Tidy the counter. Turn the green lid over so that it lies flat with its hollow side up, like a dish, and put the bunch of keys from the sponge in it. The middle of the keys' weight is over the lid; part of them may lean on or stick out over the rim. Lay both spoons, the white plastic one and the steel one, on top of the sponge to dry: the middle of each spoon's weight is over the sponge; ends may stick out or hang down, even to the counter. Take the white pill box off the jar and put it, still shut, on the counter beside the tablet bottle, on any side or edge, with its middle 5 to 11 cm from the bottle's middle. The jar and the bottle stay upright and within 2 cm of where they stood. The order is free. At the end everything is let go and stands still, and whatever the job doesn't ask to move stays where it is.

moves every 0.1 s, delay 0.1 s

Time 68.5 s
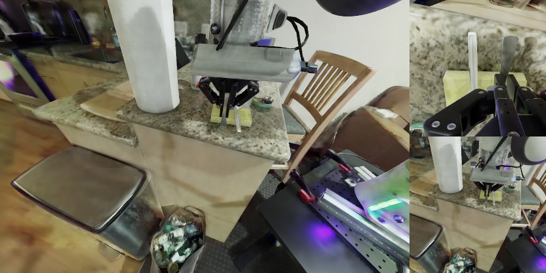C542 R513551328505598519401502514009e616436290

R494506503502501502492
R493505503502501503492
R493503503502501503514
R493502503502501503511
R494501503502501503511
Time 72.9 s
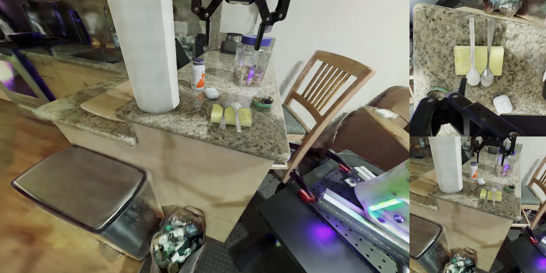C542 R512515328502599510401500515086e622437278

hold
hold
hold
hold
hold
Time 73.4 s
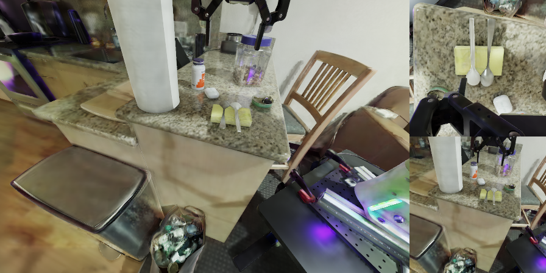C542 R512515328502599510401500515086e622437278

done
